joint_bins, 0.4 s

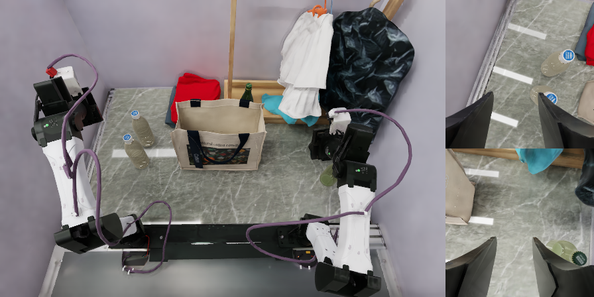R joints -14 48 60 -47 -15 -12, 248 -321 263, 84 8 -54, 12 -99 3, 47. L joints 20 73 96 -58 1 0, 303 419 352, 77 28 -58, 34 -94 0, 55. Camera -176 10 961, 51 -1 -86, -1 -100 1

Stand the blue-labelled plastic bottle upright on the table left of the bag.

192 151 160 123 124 130 138 128 128 128 128 128 128 164
